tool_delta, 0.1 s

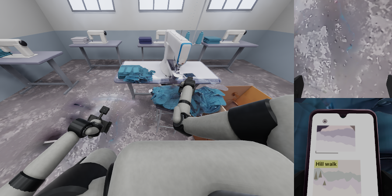R 358 505 576, 34 75 58, 90 -7 -43, 77. L -308 520 273, -19 82 54, 91 36 -22, 89. Base. Camera 520, 0 71 70, 100 0 0

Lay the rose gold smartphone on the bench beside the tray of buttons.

R501500499500500500487 L500500500500500500500 B500500500
